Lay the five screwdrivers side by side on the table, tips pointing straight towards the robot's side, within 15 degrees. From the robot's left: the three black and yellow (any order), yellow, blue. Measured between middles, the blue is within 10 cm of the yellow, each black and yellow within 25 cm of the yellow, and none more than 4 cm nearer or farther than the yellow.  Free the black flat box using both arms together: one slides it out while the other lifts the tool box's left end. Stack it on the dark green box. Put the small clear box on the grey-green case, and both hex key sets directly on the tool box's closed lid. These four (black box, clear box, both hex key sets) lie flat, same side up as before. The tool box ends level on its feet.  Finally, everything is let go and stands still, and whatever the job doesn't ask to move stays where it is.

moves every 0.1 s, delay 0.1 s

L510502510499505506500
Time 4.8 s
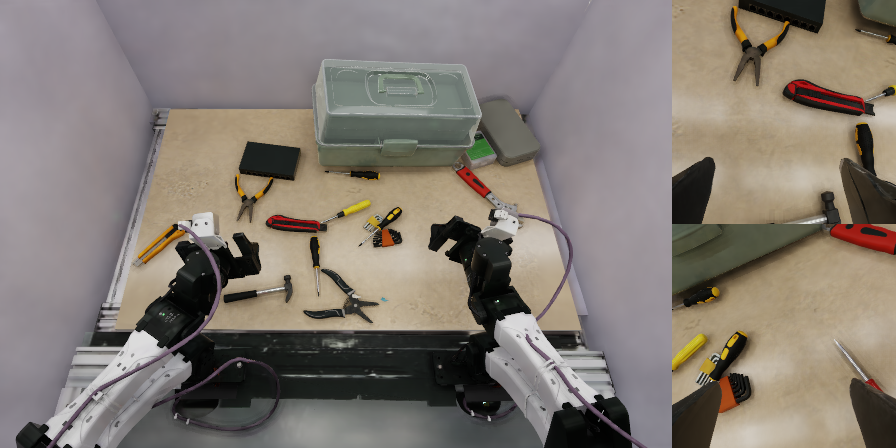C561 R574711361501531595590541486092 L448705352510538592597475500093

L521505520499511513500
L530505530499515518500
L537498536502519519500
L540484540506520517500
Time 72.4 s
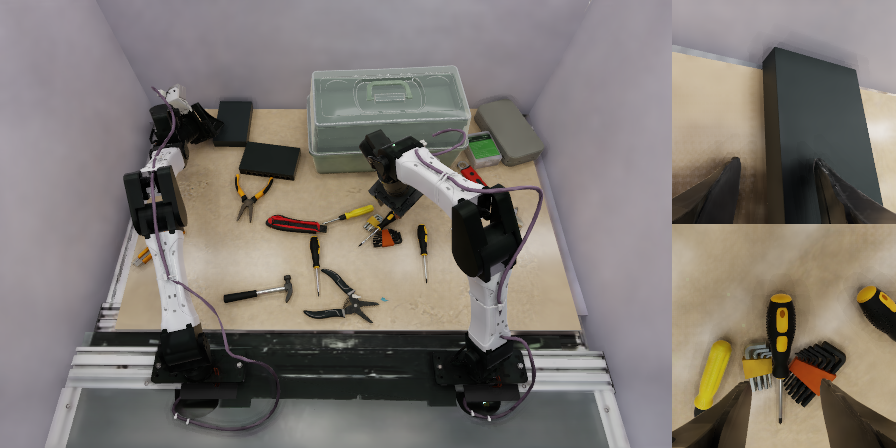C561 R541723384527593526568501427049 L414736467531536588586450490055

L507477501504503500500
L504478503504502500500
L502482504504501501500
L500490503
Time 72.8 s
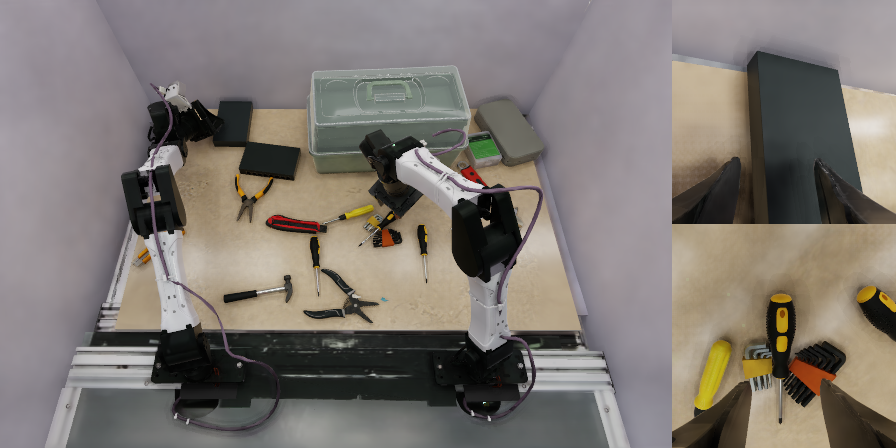C561 R541723384527593526568501427049 L416730466534533588585450486055

L499498502
L498501502
L498501502
L499501502
L499501502
L499501502
L499501502
L499501502
L499501502
L498501502
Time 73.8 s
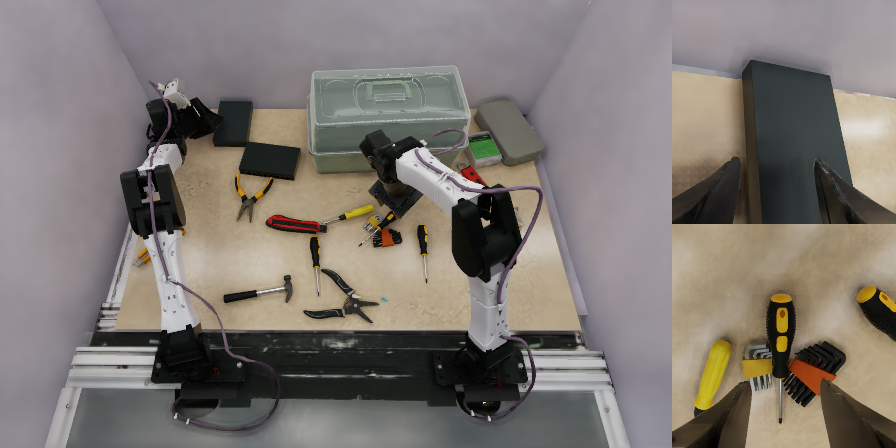C561 R541723384527593526568501427049 L416730467534533588586450485055

L498501501
L499501501
L500502501
L499502501
L499503501
L499504500
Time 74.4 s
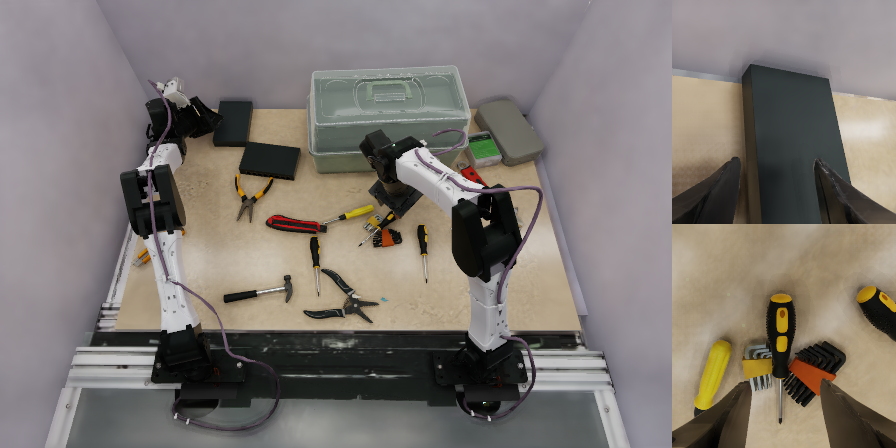C561 R541723384527593526568501427049 L415728467534532589586451485055

L500506499
L500506499
L500506499
L502505494502505504507
L504504490505510509507
L507503486508515513512
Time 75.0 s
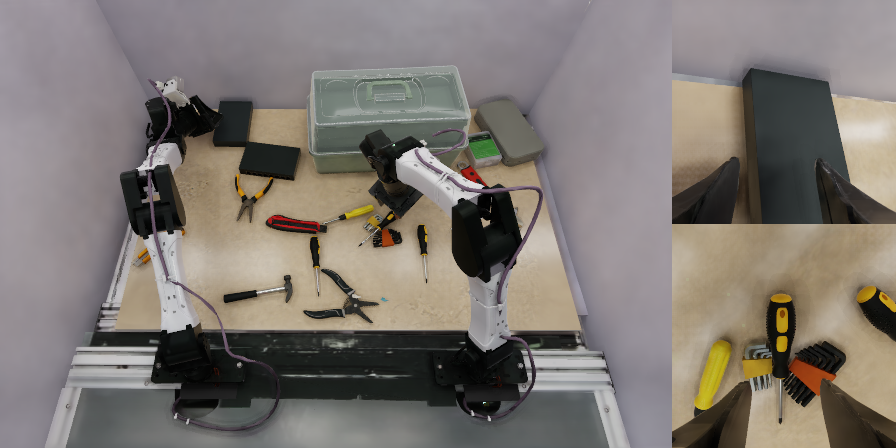C561 R541723384527593526568501427049 L415728468534531589587454482061

L511503482509519515507
L511497480510521516512
L509488481513522517508
L508481481514522517512
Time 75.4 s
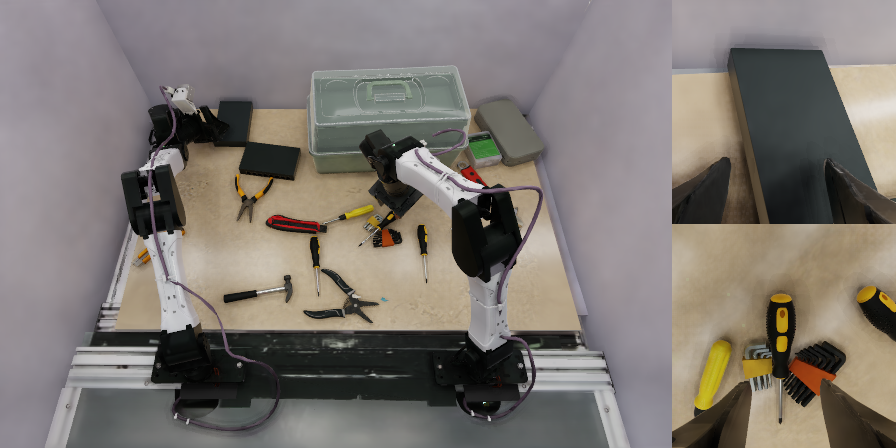C561 R541723384527593526568501427049 L419734463544531584588468466074

L505476480515522517507
L504471480516522517512
L504471480516522517507
L504477479514520515510
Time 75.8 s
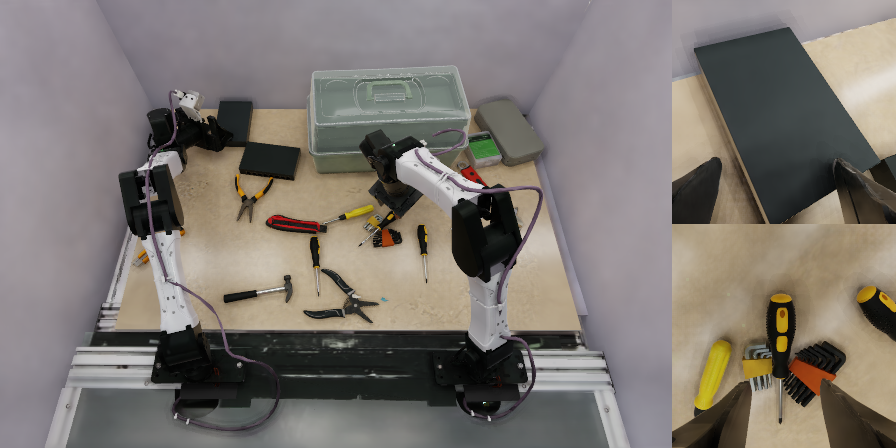C561 R541723384527593526568501427049 L421732460555529578583487447088

L505484477512518513505
L504495476507513509500
L502502476503509505500
L500506482501506502500
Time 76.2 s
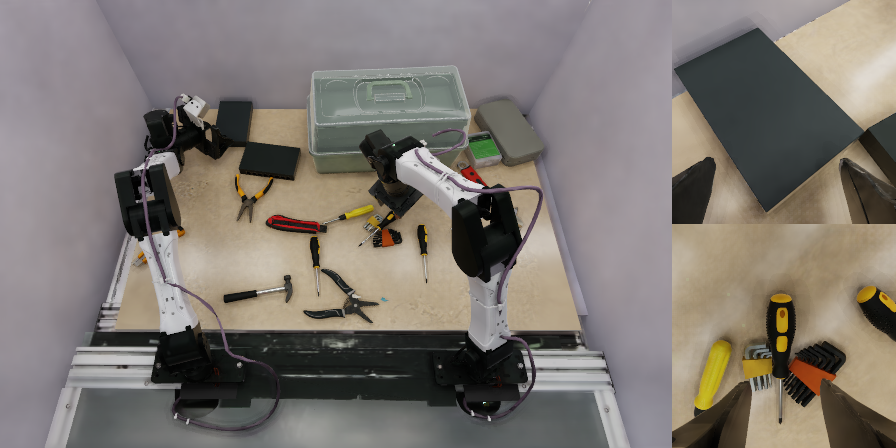C561 R541723384527593526568501427049 L422732456561529574577500436092

L499507487500504500500
L498507492499502499500
L498514492498502499500
L499523491495501498500
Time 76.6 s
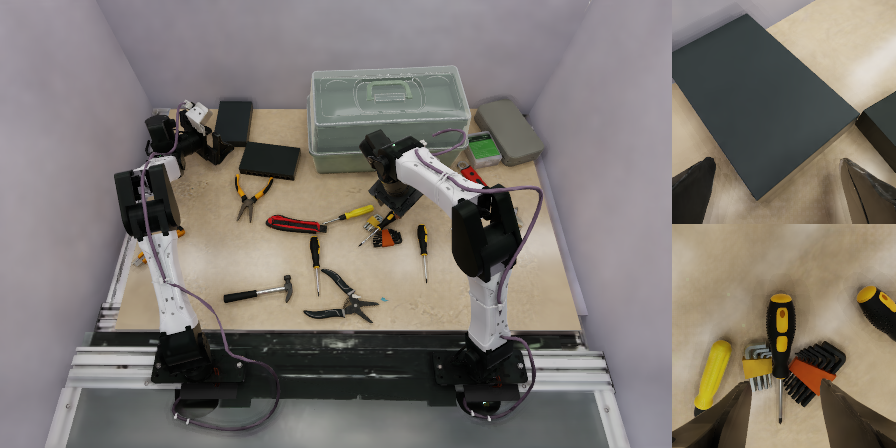C561 R541723384527593526568501427049 L422735454562529573576503435092

L499531491494501498500
L499538491493501498500
L499540492492500498500
L497530499494499499500
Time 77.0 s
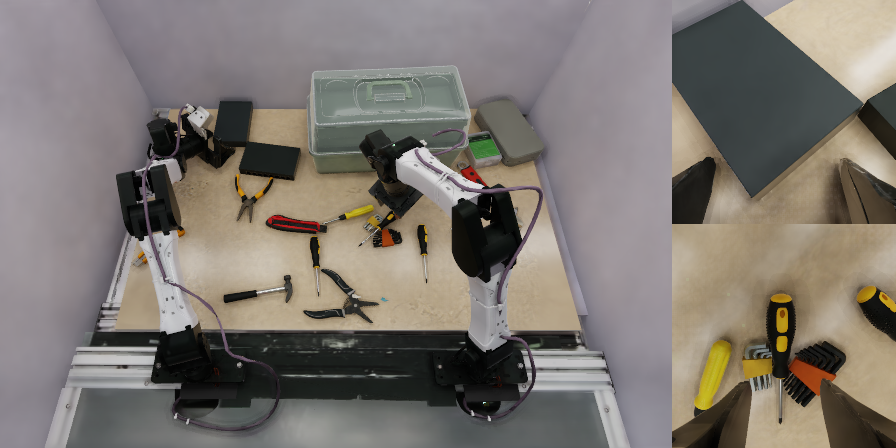C561 R541723384527593526568501427049 L423738454563529572575503434092

L495528504494498500500
L495527508494497500500
L495525509494497501500
L494519511497494503500
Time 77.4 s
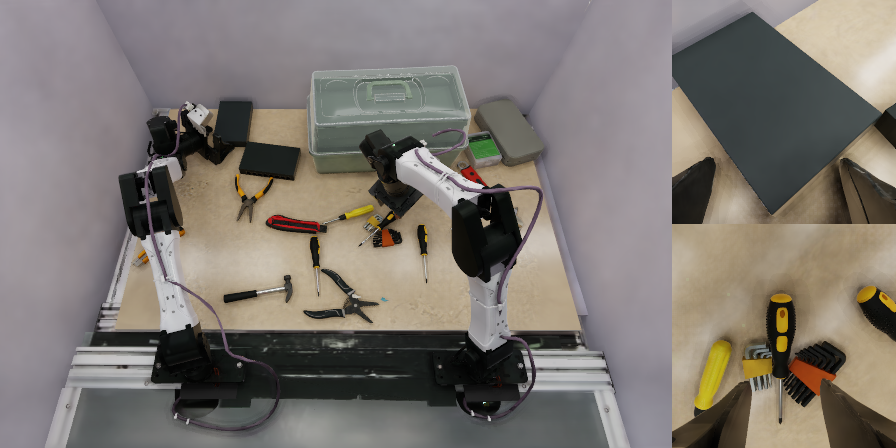C561 R541723384527593526568501427049 L421738459563527573575506434092

L492512513500492505500
L487506515503489507500
L483500519505487509500
L483500519505487508500
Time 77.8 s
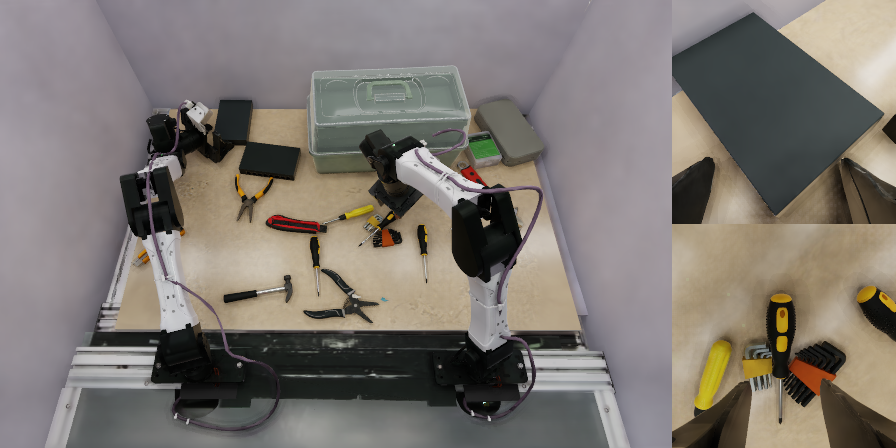C561 R541723384527593526568501427049 L421738459563527573574505433093

L483500519505487508500
L483500518505487508500
L483500518505487508500
L483500518505487508500
L483501518505487508500
L483500518505487508500
L483500518505487508500
L481491520503486502500
L478482522500484495500
L478482521497482491500
L477481520496481489500
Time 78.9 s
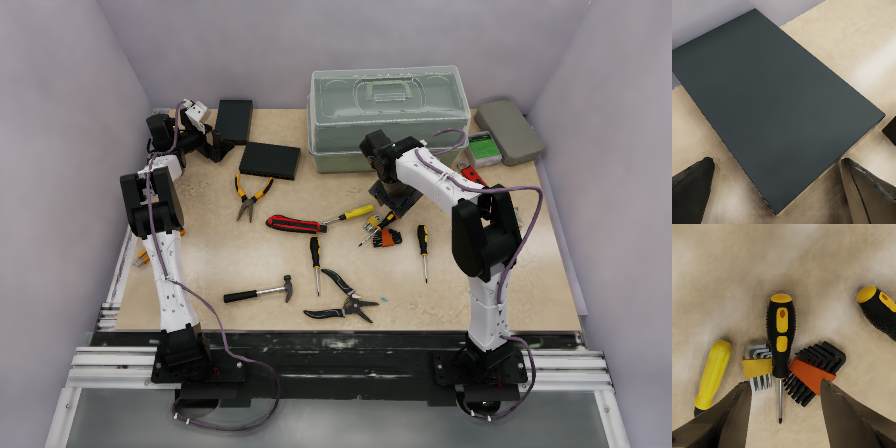C561 R541723384527593526568501427049 L421738459564528572575498434094

L477483520495480488500
L477484520493479487500
L477487519492478486500
L476489519491477486500
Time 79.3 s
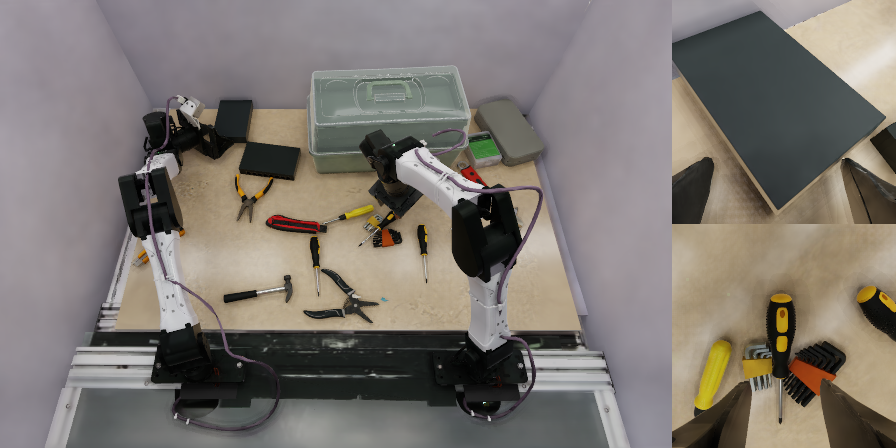C561 R541723384527593526568501427049 L421736459565526572576482438095

L476492519491476485500
L477494520491476485500
L479497520490476484500
L479499520490476483500
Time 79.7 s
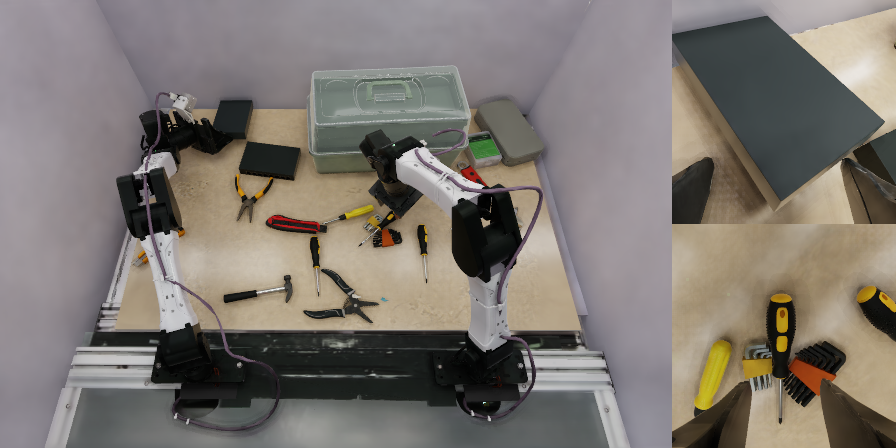C561 R541723384527593526568501427049 L421734459565525572575464445094

L478502520490476483500
L478505519489476483500
L479506519489476483500
L481507519489476482500
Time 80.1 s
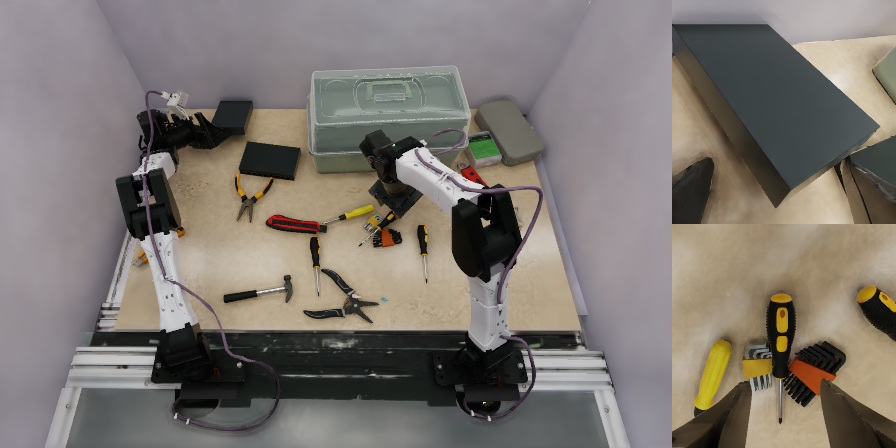C561 R541723384527593526568501427049 L421733459566521573570446453094

L482508519489476482500
L483510519488476481500
L483511519488476481494
L483513518486476480494
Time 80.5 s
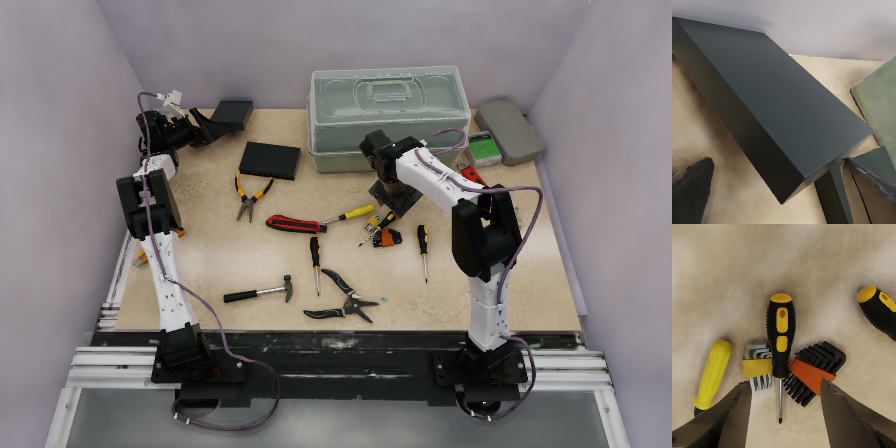C561 R541723384527593526568501427049 L422731459566516574561431461094

L483514516486476480490
L484515516486475480493
L485516515487475480490
L485520513486475479494
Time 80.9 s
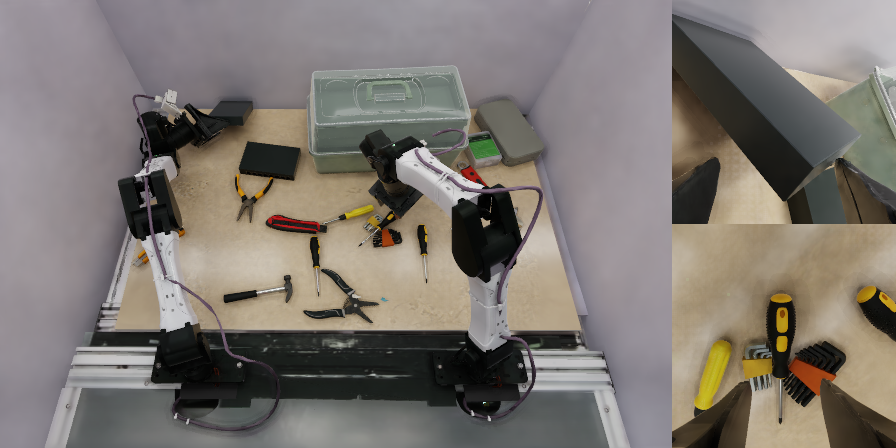C561 R541723384527593526568501427049 L423728460565511575550419468084

L486522511485476478491
L486523511484476477494
L486523509485477477490
L486525508485477477493
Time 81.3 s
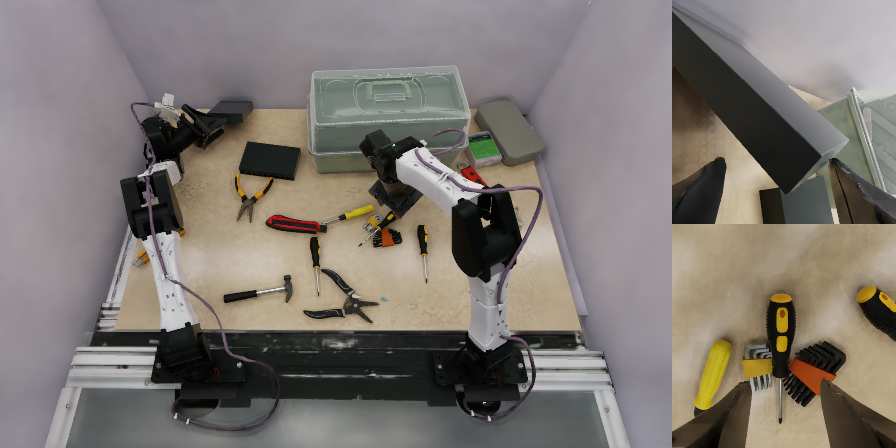C561 R541723384527593526568501427049 L425727459562505579537410477075

L486526507485477477490
L487526507484477476493
L487526506484478476490
L486527505483478475493
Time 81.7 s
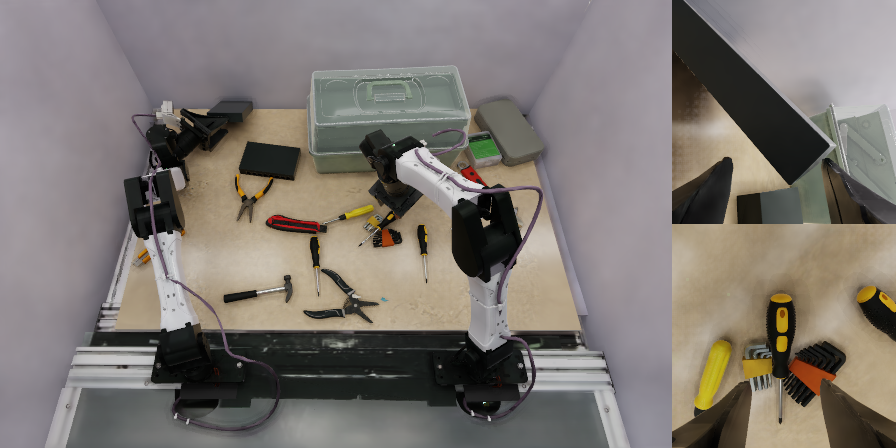C561 R541723384527593526568501427049 L426726458557499582522404483064

L486523507483479478489
L487520509482480480492
L488515510482481483487
L487512512480481484491
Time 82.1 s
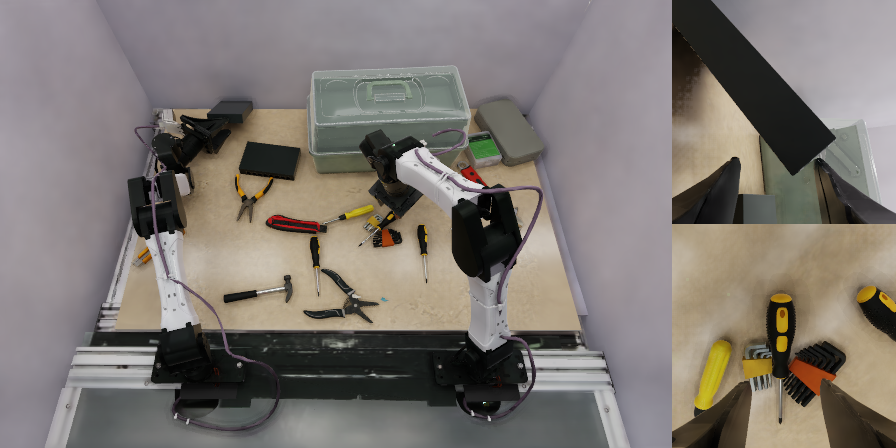C561 R541723384527593526568501427049 L427726457552495585509401488053

L488504509484483487494
L489496506487485491500
L490489502491487494500
L491480499495489496500
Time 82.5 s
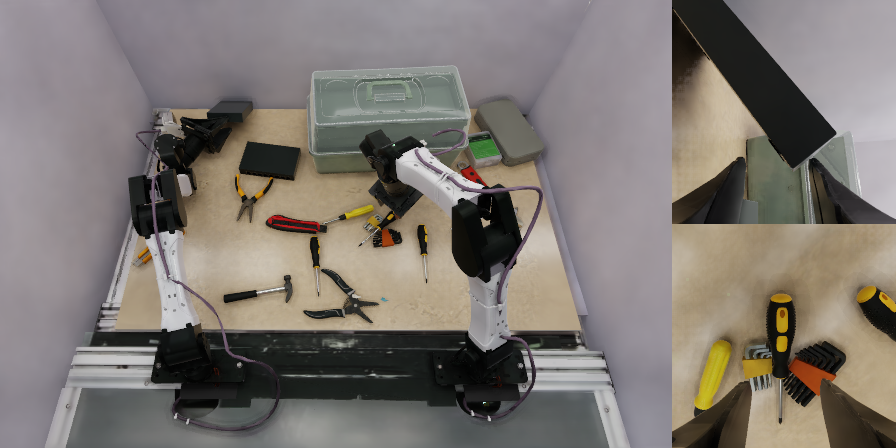C561 R541723384527593526568501427049 L427725457547497588503400495048

L492480500497491497500
L493480501499493497500
L495479501500495498500
L495474502502496498500
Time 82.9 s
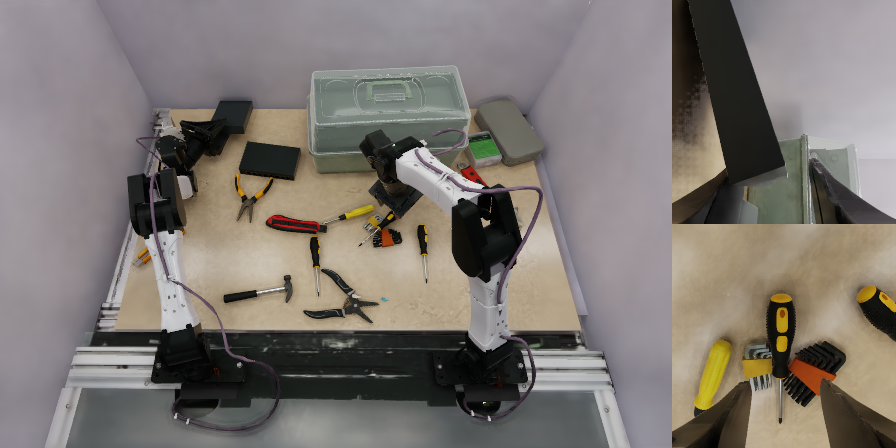C561 R541723384527593526568501427049 L426727457543501590502400500048

L494480507496492499500
L494486512490488500500
L493492516484485501500
L493496518482483502500
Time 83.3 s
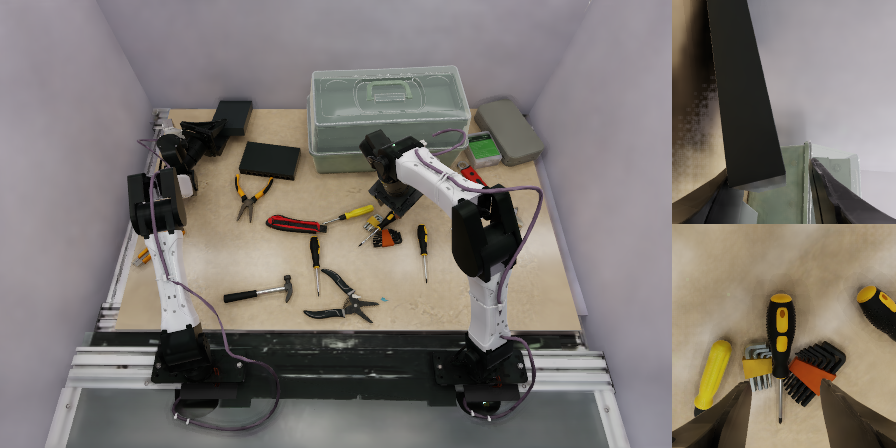C561 R541723384527593526568501427049 L426729458537510592500401511048

L492499518481483503495
L491499520481483504495
L492491516488487504475
L493482512495491503478
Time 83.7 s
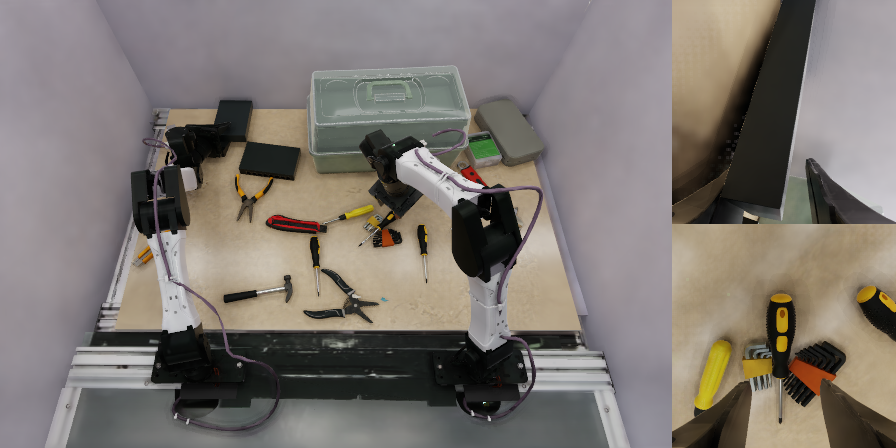C561 R541723384527593526568501427049 L425738461524533592500406533038

L494479507500495502463
L494480506502496501466
L495482506502496501467
L495483506502496501467
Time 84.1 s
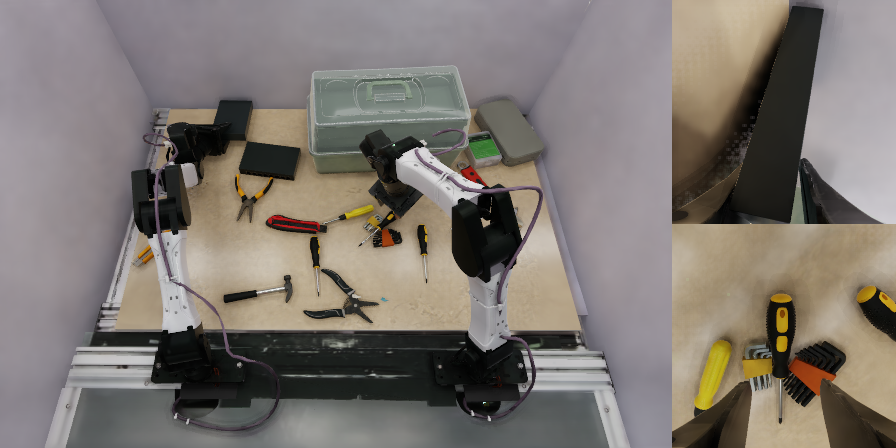C561 R541723384527593526568501427049 L425737461523534591501406534034

L495474501509496501490
L495465496516495501490
L495456491522495501490
L496453487525496500471
L498450486527498499474
